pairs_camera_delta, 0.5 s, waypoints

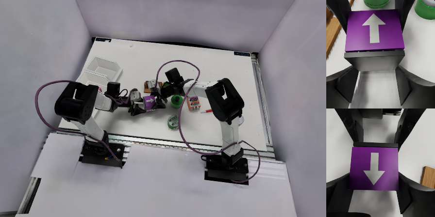R -64 -33 960, -89 37 28, -24 -88 41, 62. L -109 -15 979, 92 3 40, 15 90 -42, 62. Camera 891, 2 -47 -88

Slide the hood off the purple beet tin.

R: position x=+58 y=-7 z=+16 rotation rx=-2.5 ry=+3.6 rz=+1.0 grip=-42 | L: position x=-10 y=+6 z=+7 rotation rx=-3.1 ry=-2.4 rz=-1.4 grip=-41
